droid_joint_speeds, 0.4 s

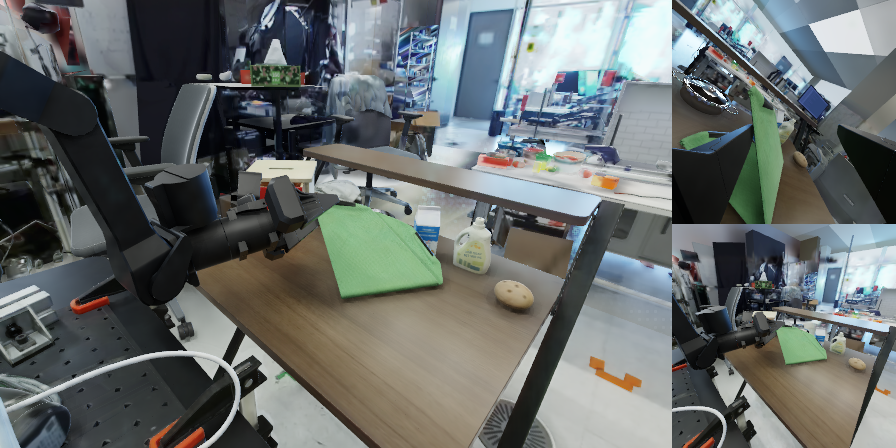R joints 7 143 64 85 24 -46, 567 -1 123, 95 -29 11, -29 -67 68, 78. Camera 253 -336 311, 65 64 -41, 71 -71 2

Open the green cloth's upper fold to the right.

[-0.07, -0.20, -0.07, -0.28, 0.02, 0.52, 0.30]
